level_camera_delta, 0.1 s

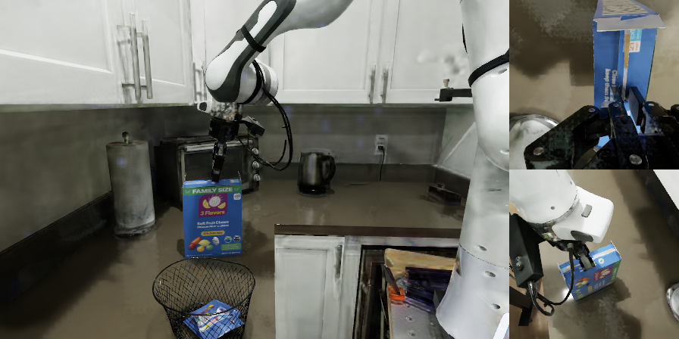R -111 208 797, -18 98 6, 13 8 -99, 14. Camera 447, 0 23 97, 100 0 0

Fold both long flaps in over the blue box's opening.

R492505502500500500499
